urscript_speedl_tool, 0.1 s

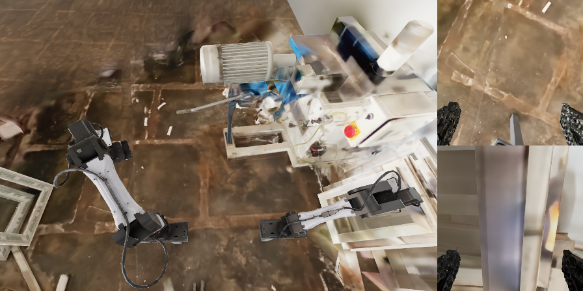R 900 910 257, 89 41 22, 41 -91 4, 93. L -381 673 340, -19 90 40, 90 0 44, 94. Camera 1375, 2 86 51, 100 -2 0

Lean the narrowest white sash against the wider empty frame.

speedl(in_tool([0.020, -0.007, -0.123, 0.00, 0.00, 0.00]), a=5) # right
rq_move(0) # right
speedl(in_tool([0.000, 0.000, 0.000, 0.00, 0.00, 0.00]), a=5) # left
rq_move(0) # left
